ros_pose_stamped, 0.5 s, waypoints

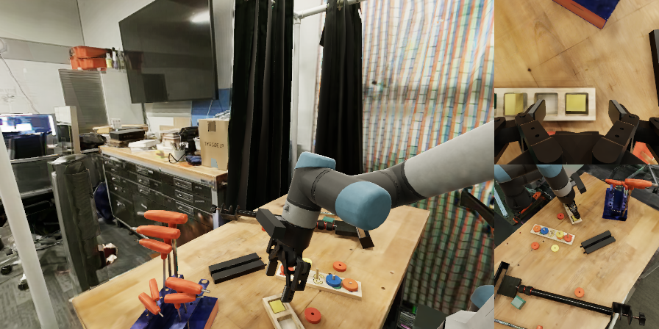R 364 88 71, 14 26 -96, 88 -47 0, 77. Camera 84 462 465, 68 -69 -24, -71 -70 -2
pose: {position: {x: 0.3641, y: 0.0878, z: 0.0708}, orientation: {x: -0.847, y: -0.511, z: -0.126, w: 0.076}}
gripper: {position: 0.0768}

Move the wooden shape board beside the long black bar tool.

pose: {position: {x: 0.3626, y: 0.0868, z: 0.0220}, orientation: {x: -0.847, y: -0.511, z: -0.128, w: 0.075}}
gripper: {position: 0.0767}
